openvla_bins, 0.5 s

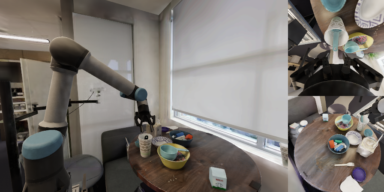R 17 199 658, 15 78 -61, 97 0 24, 48. Camera 430, -1 -100 -9

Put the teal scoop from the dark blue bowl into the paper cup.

128 126 128 128 128 128 145
